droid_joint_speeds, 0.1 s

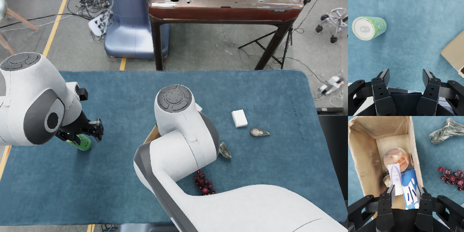R joints 3 -2 26 -136 0 135 23, 437 -16 204, 2 -1 -100, -63 -78 -1, 38. L joints -14 -11 16 -137 1 116 -55, 423 265 246, -18 -4 -98, 19 -98 0, 57. Camera 245 -16 875, 39 0 -92, 3 -100 1

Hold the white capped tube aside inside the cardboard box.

[0.03, 0.02, 0.01, 0.00, -0.03, 0.04, -0.04, 0.56, 0.00, 0.00, 0.00, 0.00, 0.00, 0.00, 0.00, 0.33]
